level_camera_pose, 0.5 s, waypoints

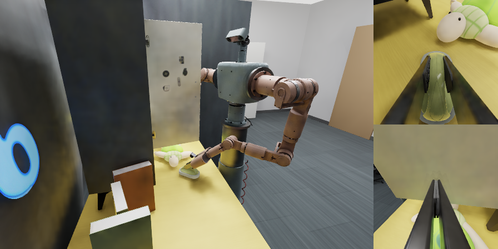R -76 491 1243, 50 21 -84, -86 1 -51, 0. L 4 653 1009, -68 65 35, 46 0 89, 20. Camera 722, 0 34 94, 100 0 0
R481623561550521416414501449000 L501663502432565535546500589020

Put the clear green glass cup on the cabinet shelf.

L485621493446565554570500571000
